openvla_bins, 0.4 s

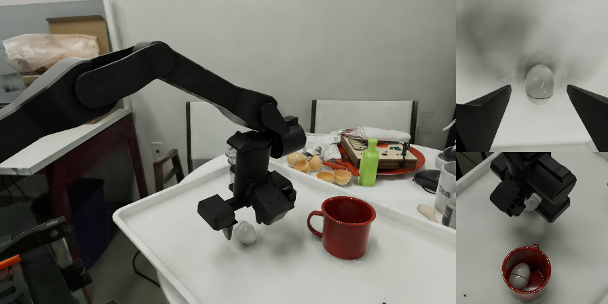R 31 145 602, -6 86 51, -80 26 -54, 75. Camera 410, -6 -92 -39

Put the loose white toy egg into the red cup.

128 130 129 127 128 128 88
